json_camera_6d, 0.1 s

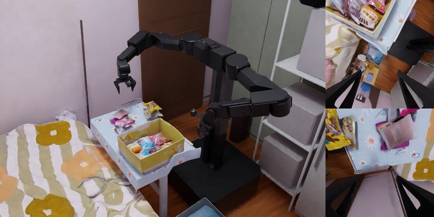R -252 -119 2062, 1 86 51, -92 21 -34, 90. L 220 131 1656, -23 73 65, 47 -50 73, 84. Camera 1241, 0 -83 -56
{"right": {"position": [-0.252, -0.119, 2.062], "rotation": [0.398, 0.459, -0.794, -0.917, 0.212, -0.337], "gripper": 0.090}, "left": {"position": [0.220, 0.131, 1.656], "rotation": [-0.851, -0.472, 0.230, 0.473, -0.497, 0.728], "gripper": 0.084}}

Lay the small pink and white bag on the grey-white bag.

{"right": {"position": [-0.245, -0.149, 2.092], "rotation": [0.336, 0.444, -0.831, -0.941, 0.188, -0.280], "gripper": 0.091}, "left": {"position": [0.220, 0.130, 1.656], "rotation": [-0.851, -0.473, 0.230, 0.473, -0.497, 0.728], "gripper": 0.085}}
